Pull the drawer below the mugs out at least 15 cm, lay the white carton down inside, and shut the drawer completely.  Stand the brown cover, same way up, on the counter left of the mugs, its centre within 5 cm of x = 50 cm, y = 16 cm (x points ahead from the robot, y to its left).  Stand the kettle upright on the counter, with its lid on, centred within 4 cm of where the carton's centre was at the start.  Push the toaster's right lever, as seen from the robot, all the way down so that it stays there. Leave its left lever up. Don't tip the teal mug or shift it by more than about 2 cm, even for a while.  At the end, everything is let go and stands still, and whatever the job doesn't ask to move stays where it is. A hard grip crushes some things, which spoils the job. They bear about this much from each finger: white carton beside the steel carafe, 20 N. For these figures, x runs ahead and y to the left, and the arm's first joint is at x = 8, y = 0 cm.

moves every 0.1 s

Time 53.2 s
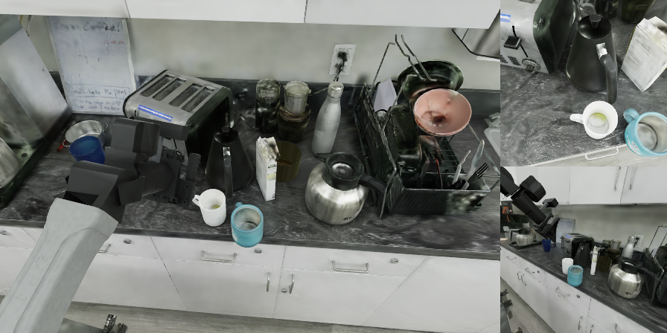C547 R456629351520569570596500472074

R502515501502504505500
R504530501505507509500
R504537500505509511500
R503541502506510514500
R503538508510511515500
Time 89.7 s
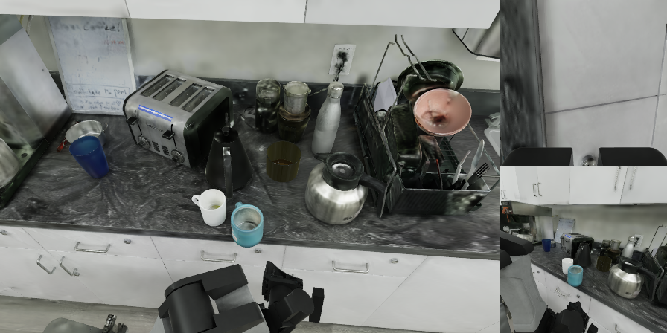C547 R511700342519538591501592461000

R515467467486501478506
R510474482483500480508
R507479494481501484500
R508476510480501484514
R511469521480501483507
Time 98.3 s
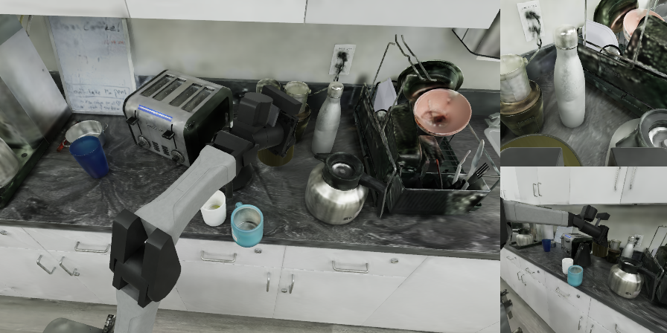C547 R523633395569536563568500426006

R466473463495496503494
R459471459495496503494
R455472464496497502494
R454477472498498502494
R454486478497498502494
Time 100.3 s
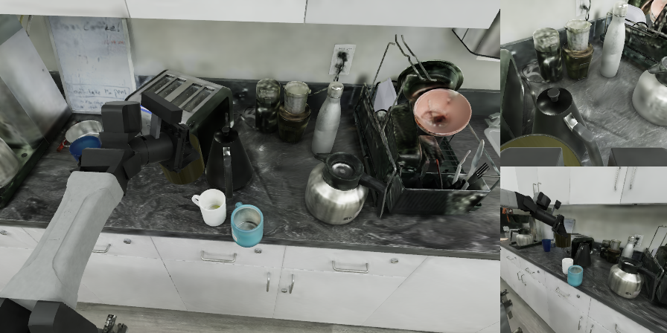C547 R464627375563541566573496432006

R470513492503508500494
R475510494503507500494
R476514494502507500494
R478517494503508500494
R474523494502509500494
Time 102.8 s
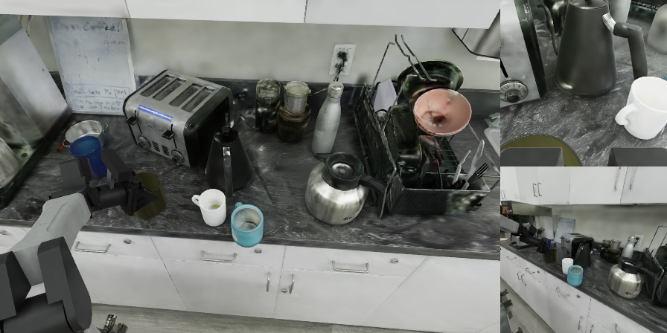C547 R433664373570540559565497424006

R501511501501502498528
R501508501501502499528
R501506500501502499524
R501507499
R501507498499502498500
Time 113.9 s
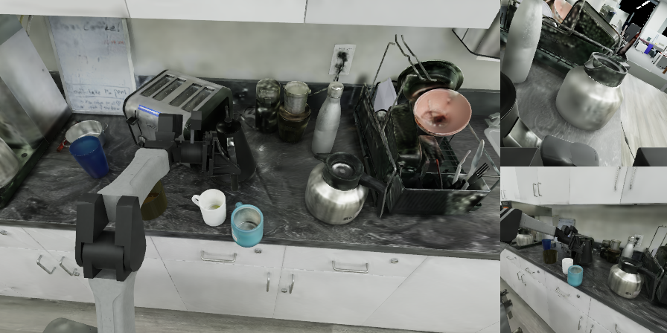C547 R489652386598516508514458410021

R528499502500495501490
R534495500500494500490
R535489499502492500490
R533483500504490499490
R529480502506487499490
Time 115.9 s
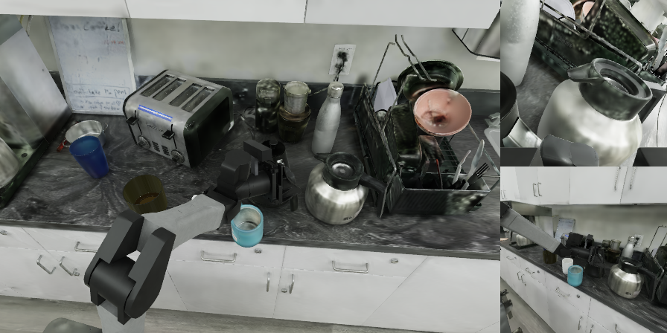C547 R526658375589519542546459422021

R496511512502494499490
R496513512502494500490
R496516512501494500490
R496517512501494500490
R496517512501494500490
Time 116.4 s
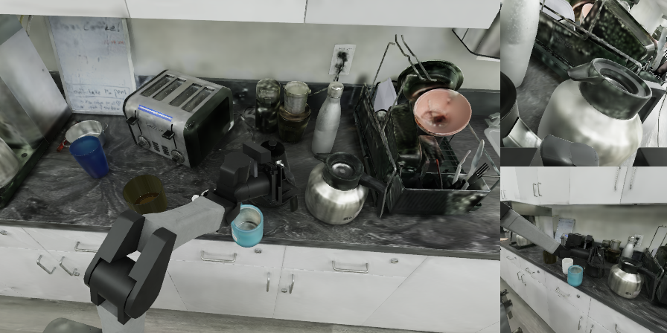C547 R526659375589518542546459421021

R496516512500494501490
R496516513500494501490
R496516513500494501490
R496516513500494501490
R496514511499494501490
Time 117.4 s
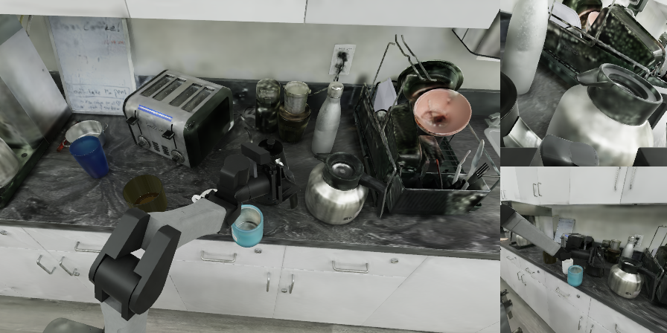C547 R526659378587514547548461422021

R497512500497499503490
R497512499497499503490
R497512499497499503490
R497511499497499503490
R497511499497499502490
R497511499497499502490
R497511500497499502490
R498511499497499503490
R498510499497499502490
R498510499497499502490
R498510499497499502490
R498510499497500502490
R498510499497500502490
R498510499497500502490
R498510499497500502490
R498510499497500502490
R498509499497500502490
R498509499497500502490
R498509499497500502490
R498509499497500502490
R498508499497500502490
R498508499497500502490
R498508499497500502490
R498508499497500502490
R498508499497500502490
R498508499497500502490
R498496499497500502490
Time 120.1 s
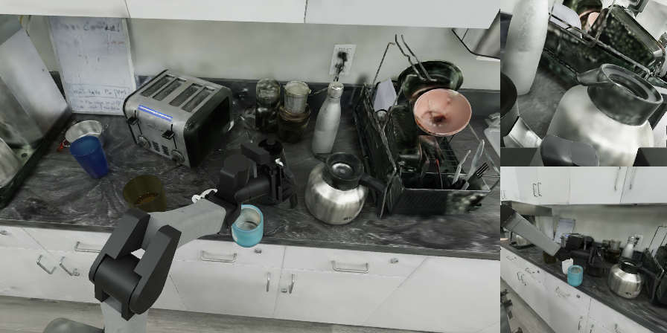C547 R526659378587514547549461422021

R498483499497500502490
R501482495497500502540
R504480491498500501540
R505480492499499499540
R510469490502502494518
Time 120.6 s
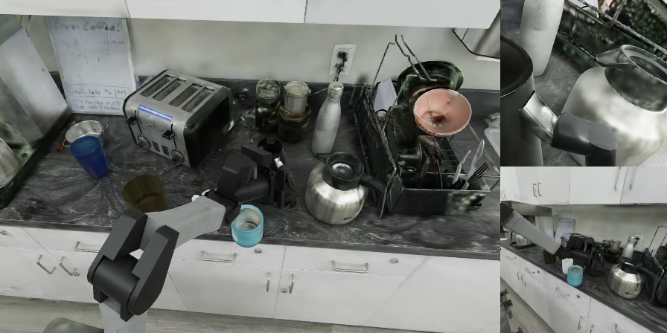C547 R523665378583526549556462426064

R502456484504504491500
R492449477504504490500
R481442474505504490500
R478429476508504488500
R491430482509505487500
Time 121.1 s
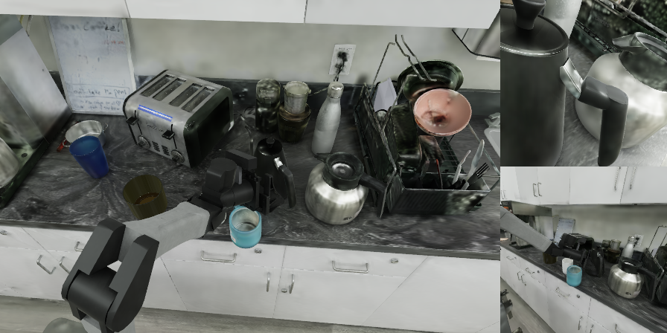C547 R511665374579532553562462431064

R503436483509507487500
R501440485508507490500
R490442484507506493500
R480437487508504494500
R489438490509504492500
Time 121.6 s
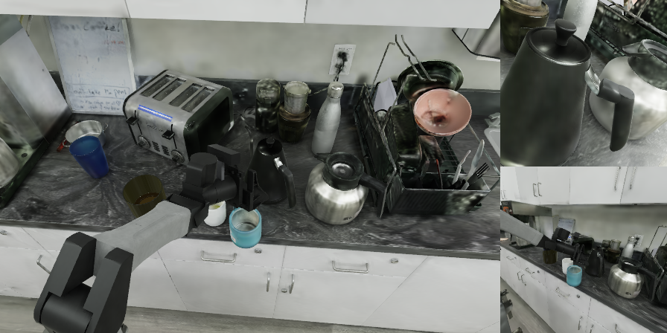C547 R501661373575535556566465433064

R491441494509505492486
R491446497508506494486
R485444500507505495500
R493438502510505493500
R494432506512505492486
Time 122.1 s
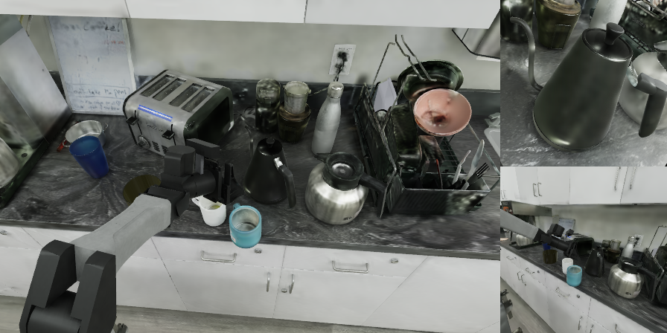C547 R485660377568542560573469439045

R494431507513505493487
R489430510512505494500
R495434508512505493500
R494438509512505494487
R494443509510505495488
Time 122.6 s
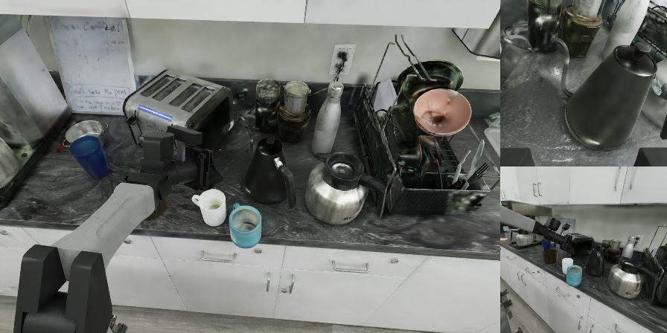C547 R474654381563545563577475441025

R489443513510505496500
R497446512510505494500
R495451513510504495487
R495454513509504495488
R490451518509504496500
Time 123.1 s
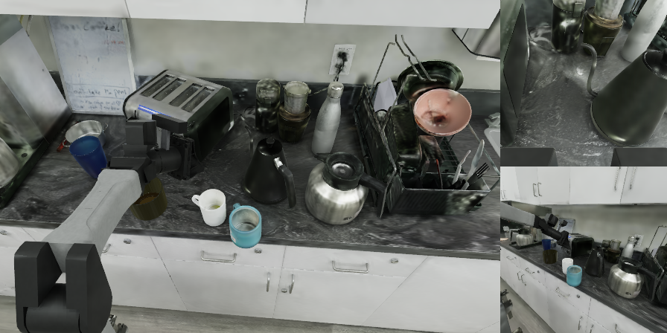C547 R462650387558549565580480444012

R496450515510504495500
R494450516511503496493
R494453517510503497494
R489453523510502498500
R496454519511503497500
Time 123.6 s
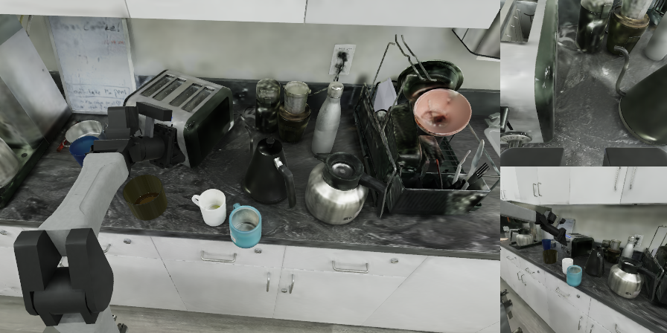C547 R449648394552553567583486447004

R493457519511502497496
R492459521510501499500
R489458526511501500500
R493459523511501499500
R496460519511501498500
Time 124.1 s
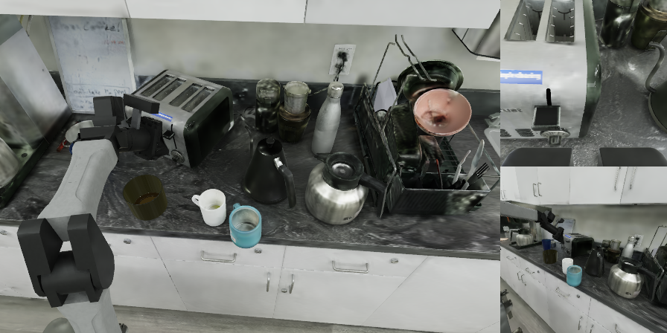C547 R439648399546557568586491449000

R501461518511501498500
R503460520512501497500
R504460520512501497500
R506459519512501496500
R508458518512501496500
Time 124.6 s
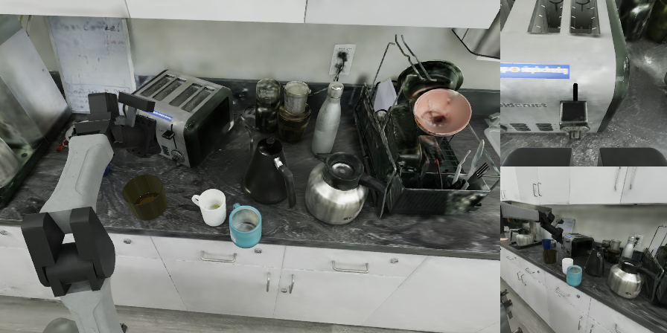C547 R432650403542561567587494451000

R510457517513501496500
R511456517513501495500
R510456517513501495500
R510457518513501495500
R512457517514502495500
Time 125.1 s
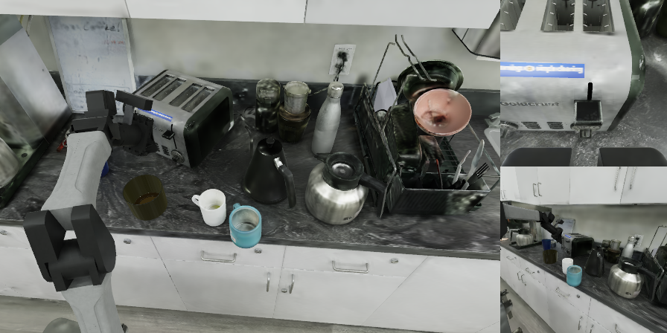C547 R429651404539563567588497452000

R516457515514502494500
R518456514514502494500
R519455514514502493500
R519455514514502493500
R519455514514502493500
R518456514513502493500
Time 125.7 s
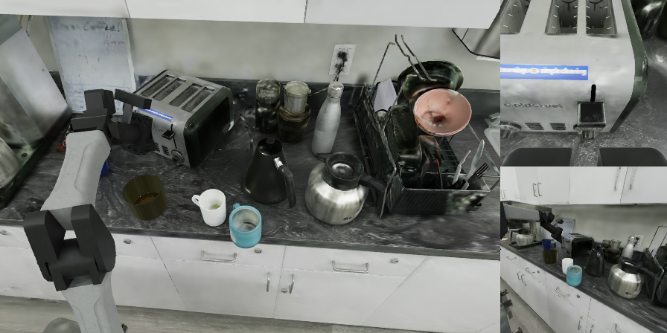C547 R428649405539561569588497453000

R515460512512502494500
R513469509510502496500
R508481505507501497500
R504488502504500499500
R500493500
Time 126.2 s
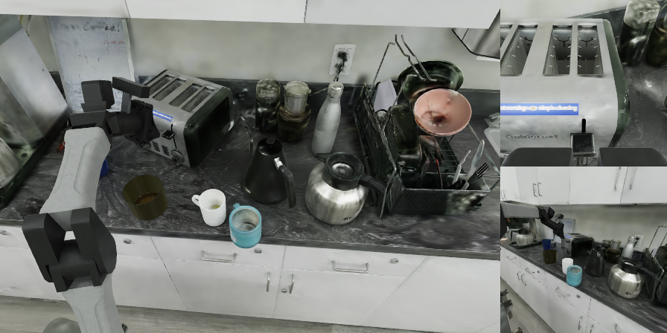C547 R432641408543552573587497451000

R498500499
R498504499
R498506499
R498506499
R498505499
R498505499
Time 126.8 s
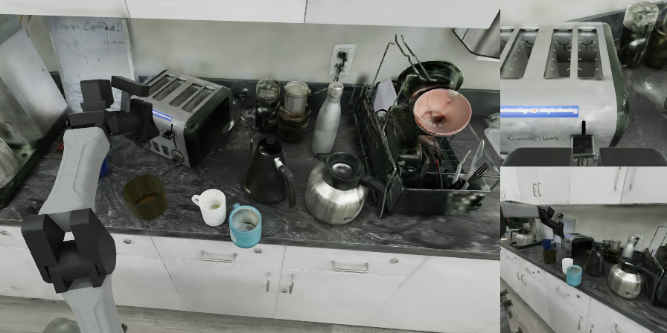C547 R432639408543551574587498451000

R498504499
R498504499
R499502500
R499502500
R499502500
R505506512
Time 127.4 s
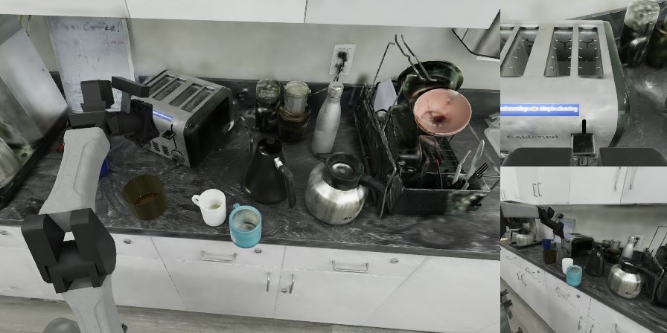C547 R432640408543552574587498451000

R511511524
R513521526498500500500
R512536521496500499500
R506548509493499498500
R500550505493498498500
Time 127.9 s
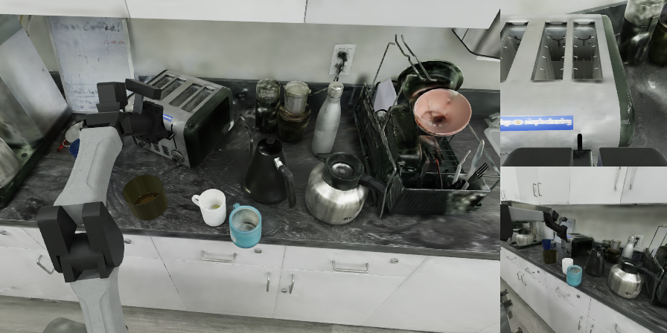C547 R436647413543554572586498450000

R499550503494498499500
R499550501494498499500
R498549499493498499500
R498549498492498499500
R498553497490498499500
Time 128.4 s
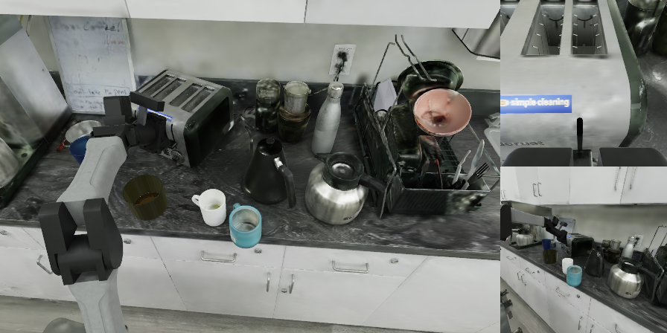C547 R436654413543554572587498450000

R499557496489498499500
R498559495488497499500
R497559494487497499500
R497559493487497499500
R497560492486497499500
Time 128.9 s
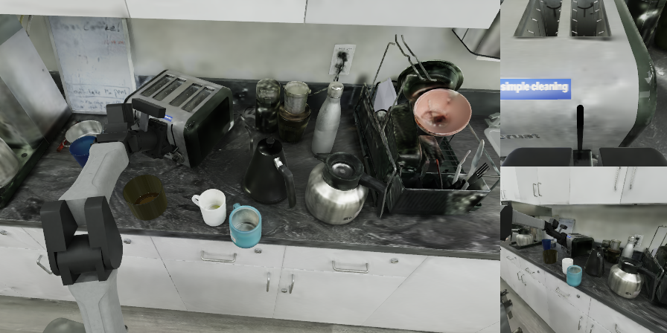C547 R436660413544553572586497450000

R498538493489497500500
R498514495491498500500
R497492497493498500500
R497476499496498500500
R498468501498499499500
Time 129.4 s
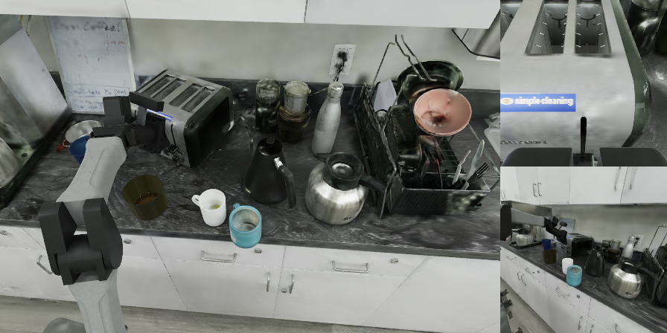C547 R436653414542553573587498451000

R499462503500500499500
R493464491499500499529
R489471478498501498529
R486489470495501498540
R486492470495501498540
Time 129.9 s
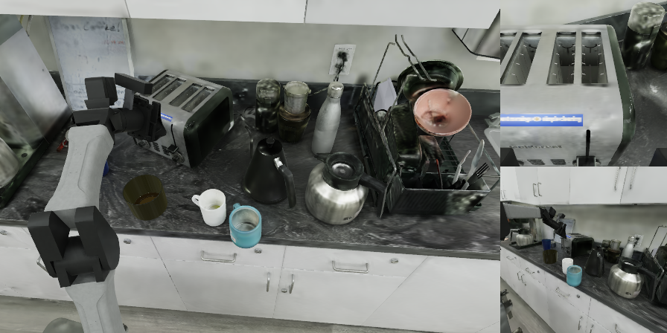C547 R432639410541552575588499452049

R490490474498502499536
R496491480499503499514
R499494483499503499500
R499496486499503498500
R498497487
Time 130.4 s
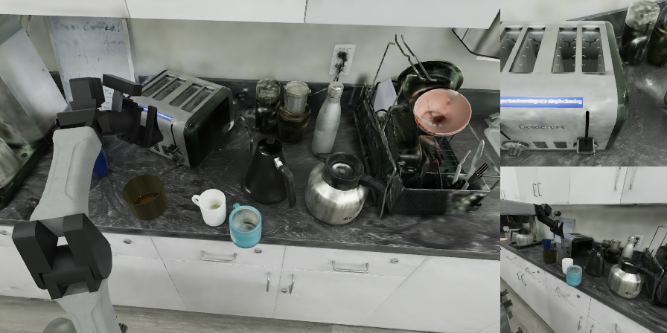C547 R429636404541553574588499452073

R497496488
R497494488
R499494489
R501494491
R502496493
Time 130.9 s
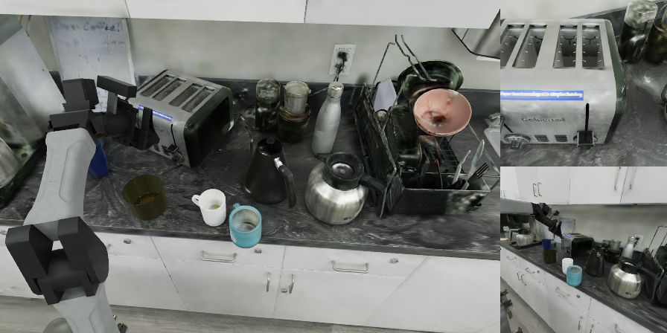C547 R427635402542553574588498452073

R502497495
R501498496
R501498496
R501498496
R501498497
R501498497
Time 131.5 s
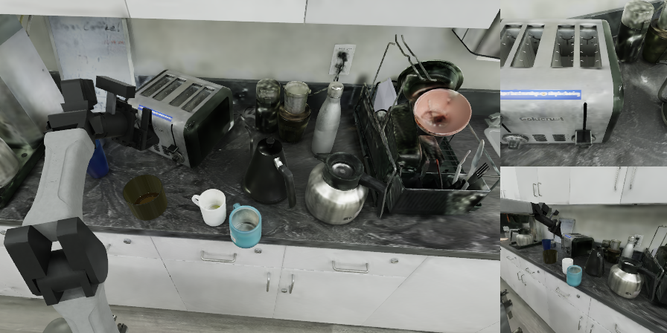C547 R427635401543553573587497451073

R501498498
hold
hold
hold
hold
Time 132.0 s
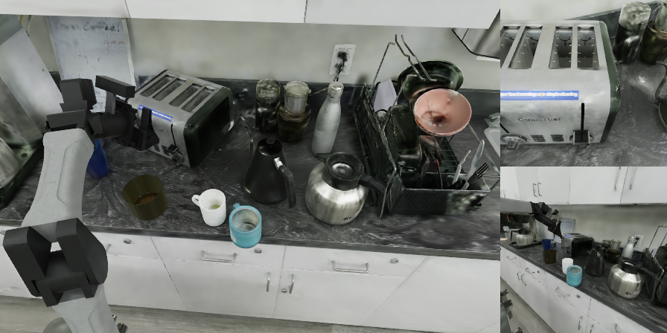C547 R428635400544552573587497450073

hold
hold
hold
hold
hold
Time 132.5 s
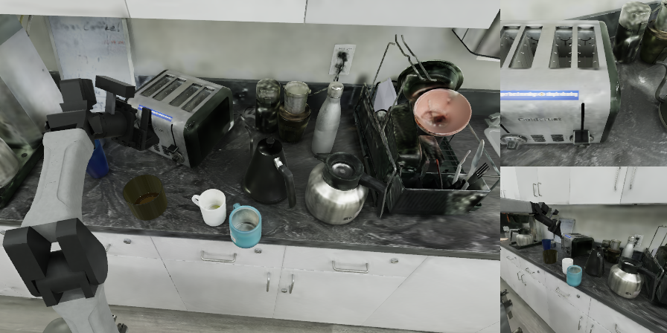C547 R428635400544552573587497450073

hold
hold
hold
hold
hold
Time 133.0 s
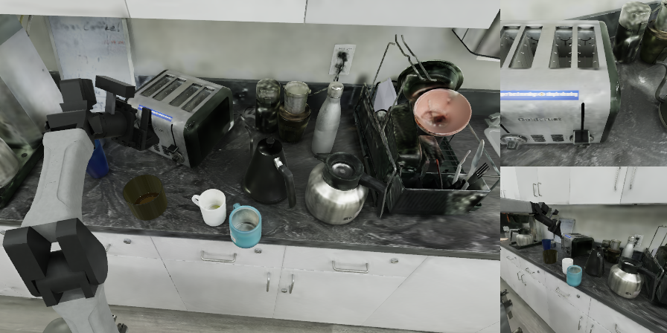C547 R428635400544552573587497450073

done
